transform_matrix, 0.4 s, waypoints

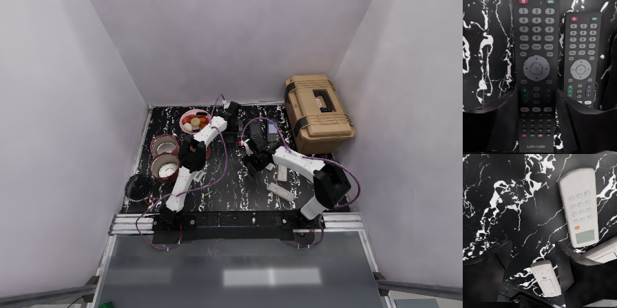R 245 -94 72, 26 22 -94, 65 -76 0, 61. L 511 42 52, 57 1 -82, 4 -100 2, 50. Camera -179 32 952, 50 0 -86, -1 -100 0
right matrix: 0.715 0.649 0.260 0.245 0.610 -0.761 0.222 -0.094 0.342 -0.001 -0.940 0.072; gripper: 0.061
left matrix: 0.818 0.044 0.573 0.511 0.047 -0.999 0.009 0.042 0.573 0.020 -0.819 0.052; gripper: 0.050

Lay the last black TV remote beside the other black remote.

right matrix: 0.715 0.649 0.260 0.245 0.610 -0.761 0.222 -0.094 0.342 -0.001 -0.940 0.071
left matrix: 0.829 0.052 0.557 0.509 0.049 -0.999 0.021 0.043 0.557 0.010 -0.830 0.034; gripper: 0.008
